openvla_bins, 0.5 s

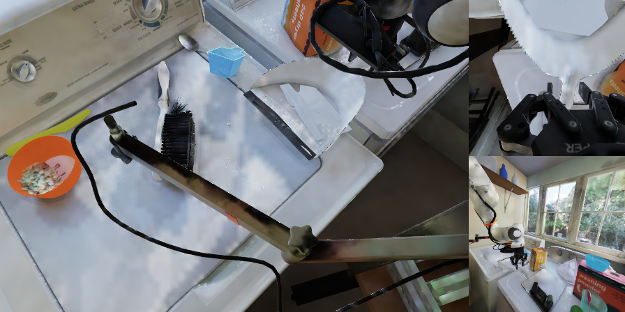R 270 -195 632, 17 33 93, -61 -70 36, 46. Camera 533, 0 -46 -89

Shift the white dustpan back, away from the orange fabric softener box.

130 131 138 128 128 128 141
